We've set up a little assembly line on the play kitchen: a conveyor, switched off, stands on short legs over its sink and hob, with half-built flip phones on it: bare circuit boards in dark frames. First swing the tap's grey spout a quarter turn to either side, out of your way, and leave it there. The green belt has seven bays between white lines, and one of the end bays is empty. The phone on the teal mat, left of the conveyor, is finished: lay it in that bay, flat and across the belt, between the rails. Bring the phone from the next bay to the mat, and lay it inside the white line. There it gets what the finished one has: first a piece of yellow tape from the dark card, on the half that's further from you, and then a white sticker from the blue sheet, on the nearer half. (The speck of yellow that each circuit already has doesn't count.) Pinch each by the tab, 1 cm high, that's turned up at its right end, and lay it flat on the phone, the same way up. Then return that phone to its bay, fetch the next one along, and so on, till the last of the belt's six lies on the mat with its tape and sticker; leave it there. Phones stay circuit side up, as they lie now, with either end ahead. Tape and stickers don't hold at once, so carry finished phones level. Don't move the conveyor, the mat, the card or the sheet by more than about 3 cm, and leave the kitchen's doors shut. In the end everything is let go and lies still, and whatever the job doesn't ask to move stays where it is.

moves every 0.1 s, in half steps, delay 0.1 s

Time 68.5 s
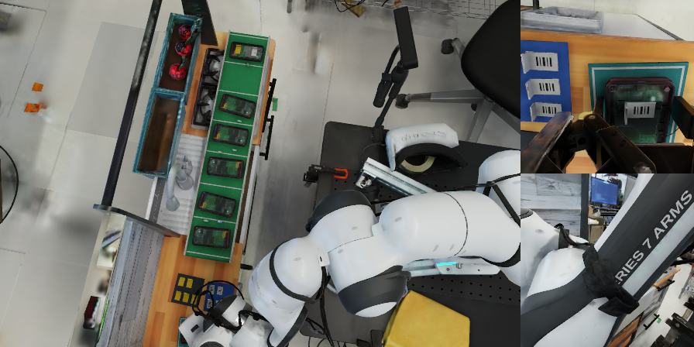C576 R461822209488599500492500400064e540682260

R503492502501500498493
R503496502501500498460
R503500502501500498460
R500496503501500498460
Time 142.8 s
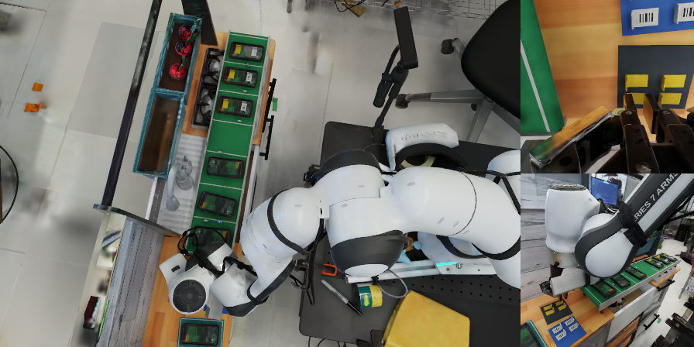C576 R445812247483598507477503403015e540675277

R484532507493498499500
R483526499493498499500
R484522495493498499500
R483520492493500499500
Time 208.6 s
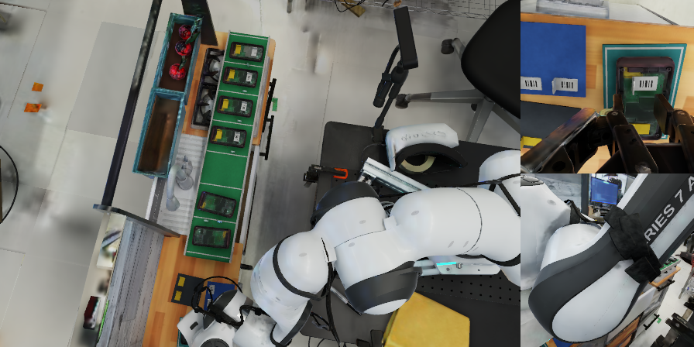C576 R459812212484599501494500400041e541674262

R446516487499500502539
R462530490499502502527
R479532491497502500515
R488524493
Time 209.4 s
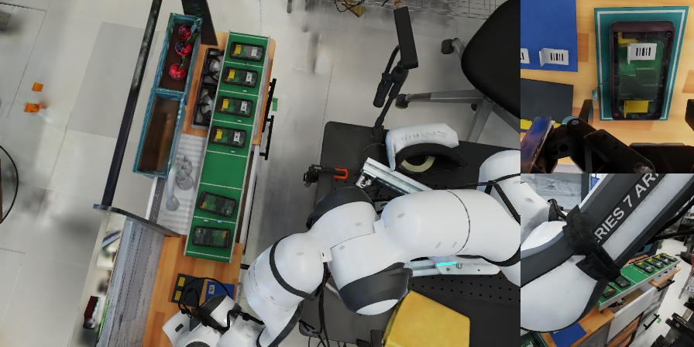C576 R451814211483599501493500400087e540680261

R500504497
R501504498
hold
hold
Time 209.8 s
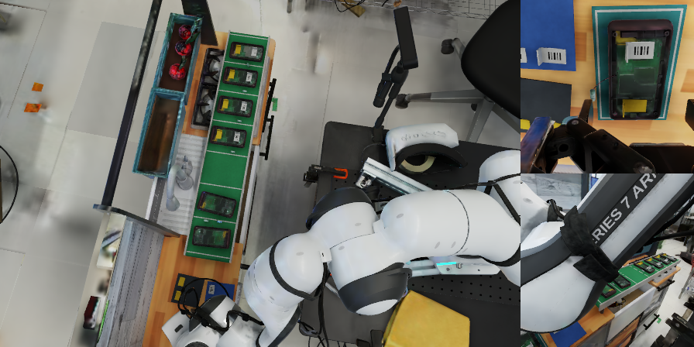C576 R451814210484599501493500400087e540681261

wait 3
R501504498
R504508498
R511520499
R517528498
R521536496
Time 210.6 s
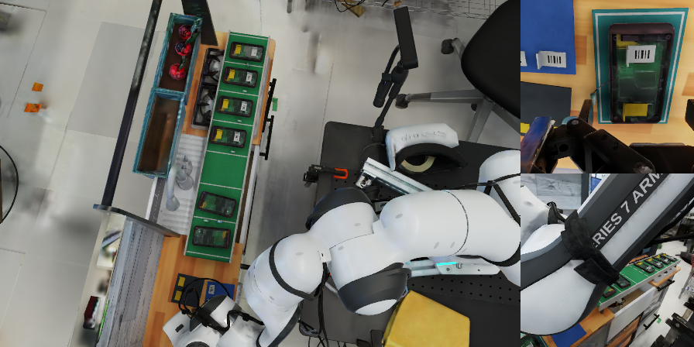C576 R451815210484599501493500400087e540682261

R521538496500498503500
R515532497
R510524500502498507500
R503512502502498507500
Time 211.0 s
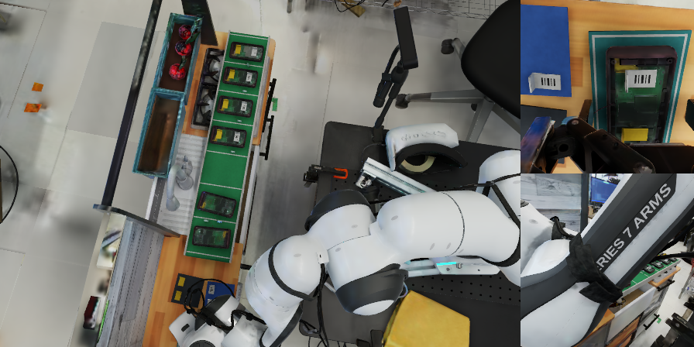C576 R455821210486599500494499400087e540684261

R499504504502500507500
R496498505502500507493
R496498505502500507493
R496498505502500507487
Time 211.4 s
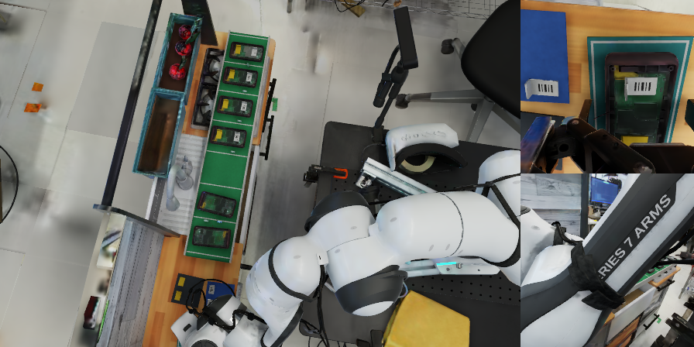C576 R456822209486599500494499400083e540685261

R496496505502500507493
R499496504503500505487
R502496504503502502493
R505496504502502501487
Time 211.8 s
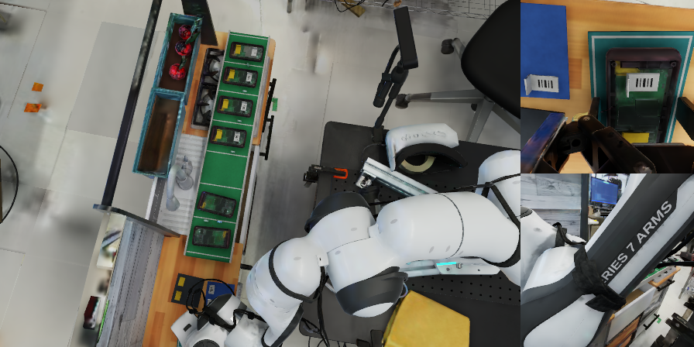C576 R454822210484599500494499400070e540685260

R505494504502500501493
R505494504502500501487
R505492504500500500493
R503492502501500498460
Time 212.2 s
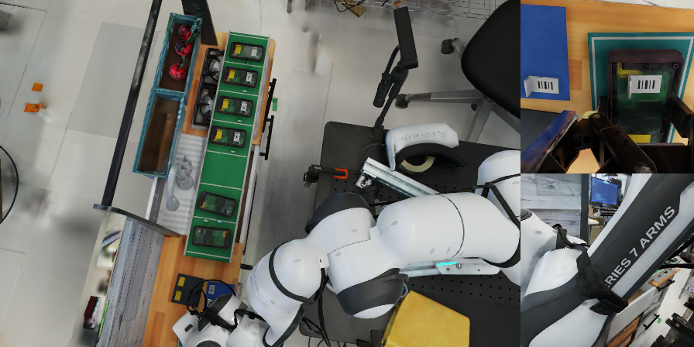C576 R455822210483598501494500400060e540685260

R502492501501500498460
R502490501501500498460
R502488501501500498460
R502478501
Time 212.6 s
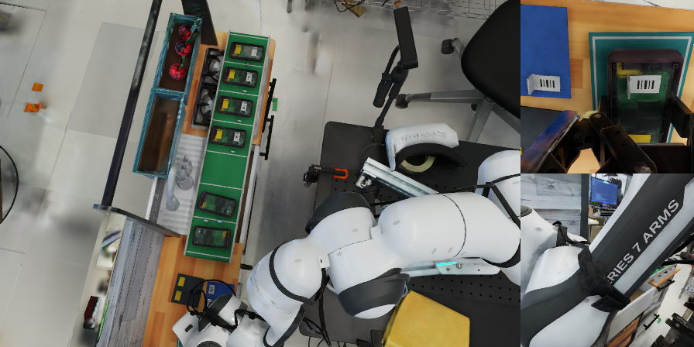C576 R455821210482598501494500400059e540683260

R503466502
R504450508
R505438517
R510430539
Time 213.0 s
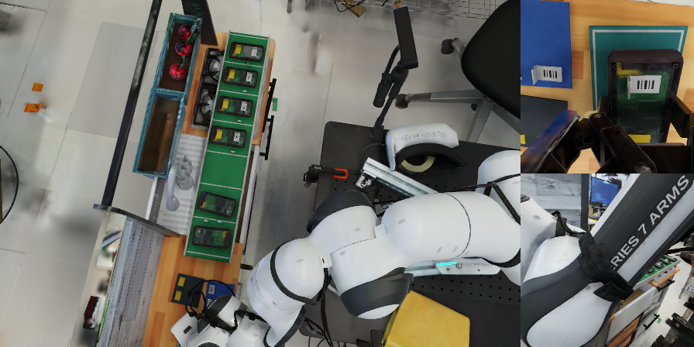C576 R454816209481598501495500400059e540679260

R517426559
R522428587499504494490
R529430605499504494490
R532434620497502495490
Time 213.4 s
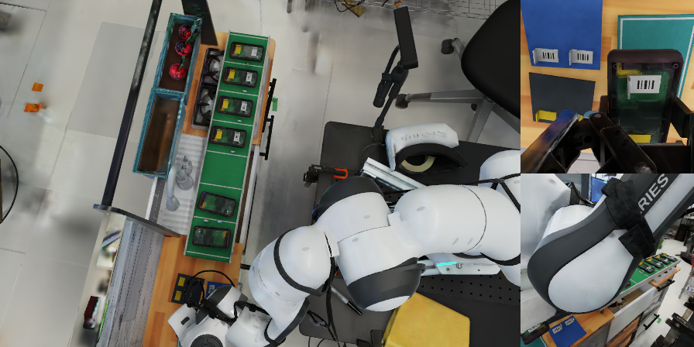C576 R454806218481598503492501400059e542669265

R534438627
R533446634495498496490
R534452637494498498490
R531462640
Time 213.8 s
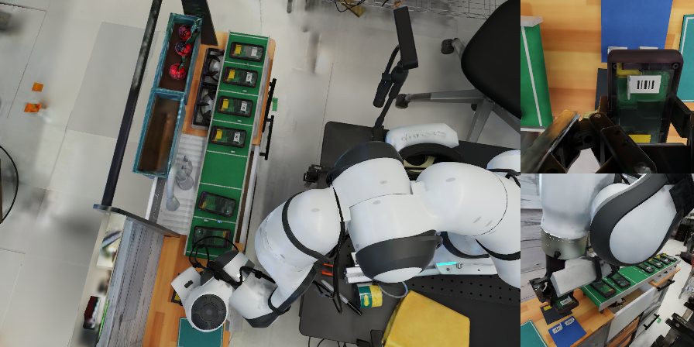C576 R458798240483598504488502401059e545657276

R529470643496496499490
R528480648496496499490
R524488650496498499490
R522492651
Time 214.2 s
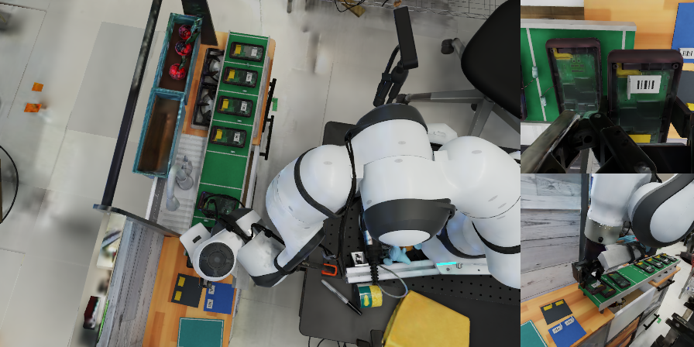C576 R463794265484599504486502401059e550650289

R518492653496498502490
R516492653495498503490
R516492653495498503490
R513492654496496502490
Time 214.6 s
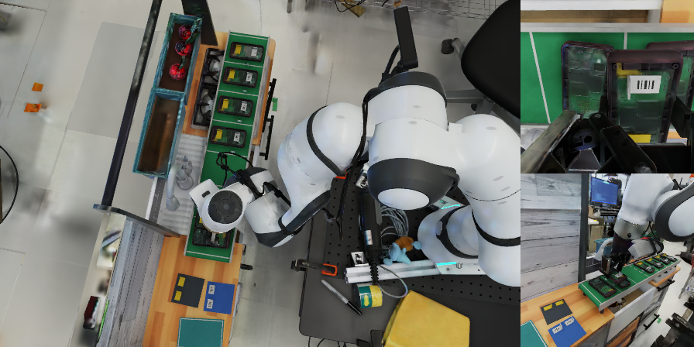C576 R467794292484599505484502401059e555648301

R511492652496498502490
R505496637495498503490
R501504624493498502490
R493516595493498502490
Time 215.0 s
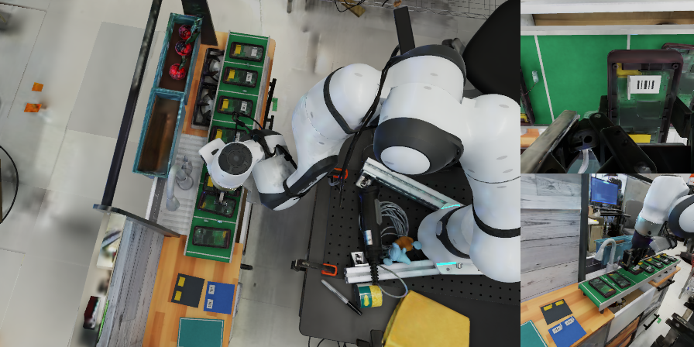C576 R472794318484599506483503402059e561648313

R484528572493498502490
R474542538492498504490
R468552518492498504490
R463556504492496504490
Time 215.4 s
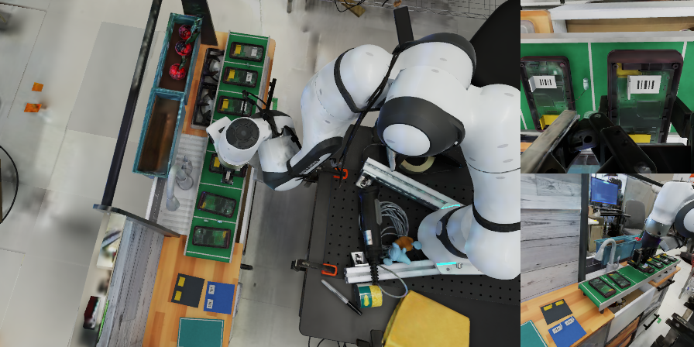C576 R476796330485599506482503402059e564650319

R463554501493496505490
R463548504495496503490
R464542507496496505490
R462536506496496505490
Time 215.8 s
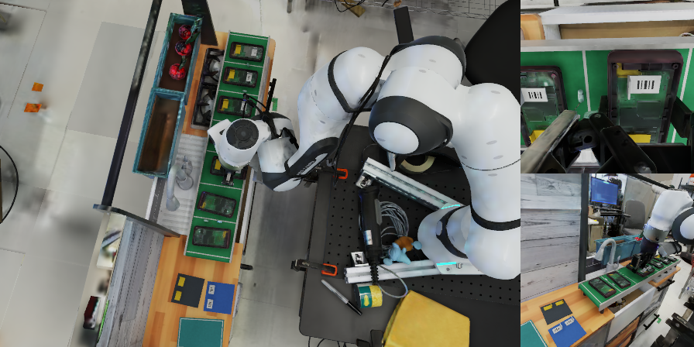C576 R476801329485599504481501402059e562654321

R462532506498496506490
R463526504499496504490
R465524505499494504490
R465520505499494504490
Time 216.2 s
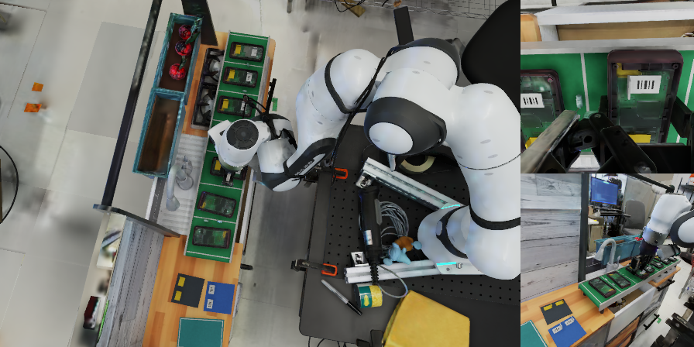C576 R476804329485599503481500402059e561657321

R465516505499496504490
R468516505499496504490
R468516505499496504490
R471514505
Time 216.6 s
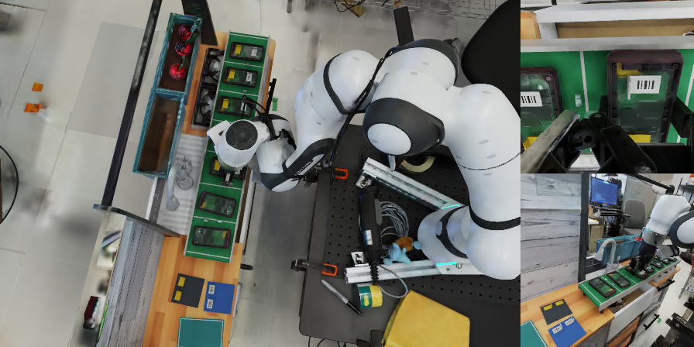C576 R475805330485599503482501402059e561658321

R476512504
R485506503
R493500502
R499494502
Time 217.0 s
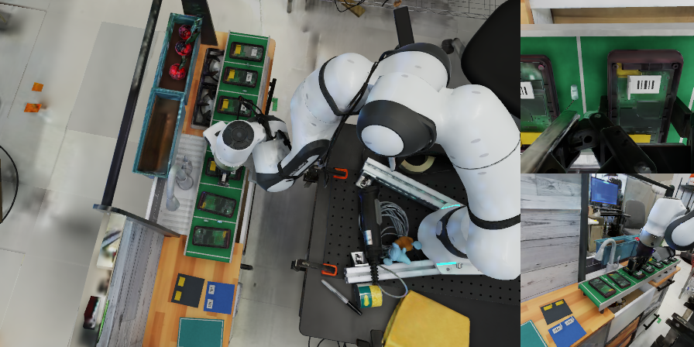C576 R471807330483599503483500401059e559661322

R503492500
R504494498
R504494498
R504494498
R504494498
R504494498
R504494498
R506494499
R506494499
R507496498
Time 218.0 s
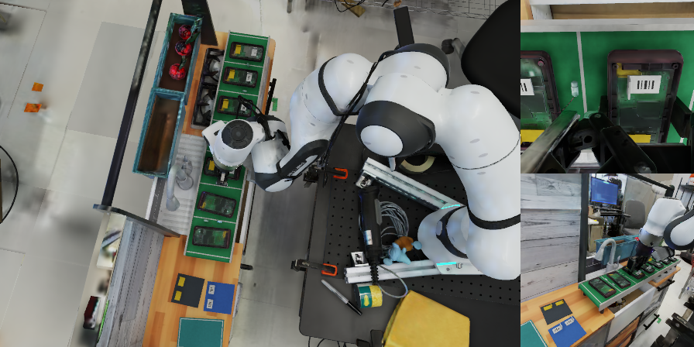C576 R470807330483598503483500401059e559661322

R507496498
R507498498
R506500499
R503500500
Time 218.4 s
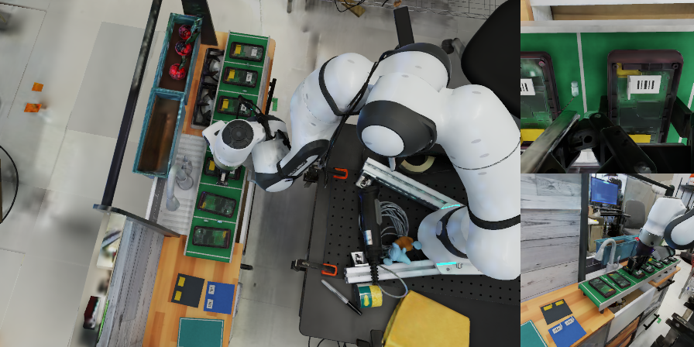C576 R471806330483598503483500401059e559661322

hold
hold
hold
R502500501500500500528
R502500501500500500528
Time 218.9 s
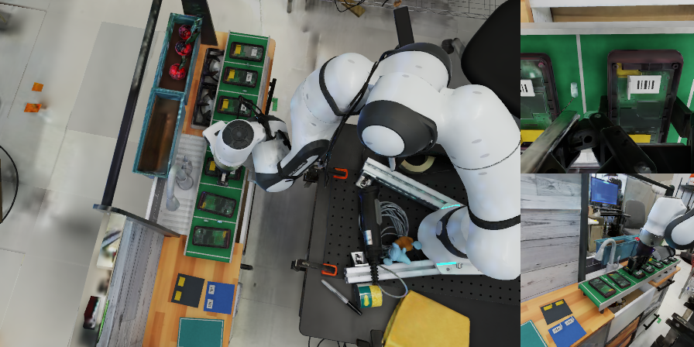C576 R471806330483599503483500401059e560660322

R502500501500500500528
R502500501500500500521
R502494501500500500508
R502486501
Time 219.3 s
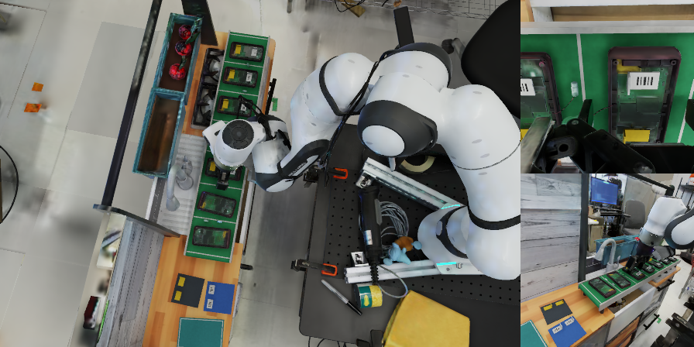C576 R471806330483598503483500401087e560660321

R503468500
R503450500
R499438482
R496434466498504499500
